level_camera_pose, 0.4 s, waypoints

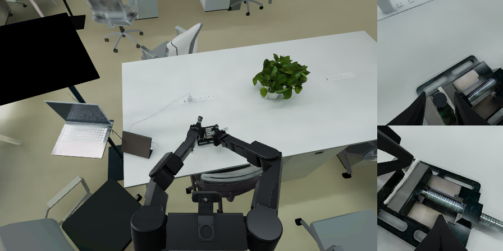R 150 1218 708, -46 64 62, 81 0 59, 0. L 60 1179 742, 26 67 70, 94 0 -35, 36. Camera 1257, -1 84 55, 100 1 0
R537805427454564562581500559000 L515795435526567570594500465036

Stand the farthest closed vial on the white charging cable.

R538811423455568559580502559000 L515796435526567569594500465035
